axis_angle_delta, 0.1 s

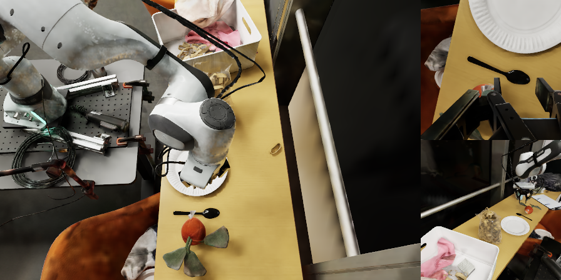R 590 -326 172, -11 -5 -99, 93 34 -12, 45. Camera 618 -590 956, 0 46 -89, 100 0 0

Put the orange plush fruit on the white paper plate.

position: -1.0 -6.9 -2.2; rotation: 0.35 -0.62 0.70 6.4; gripper: 4.5
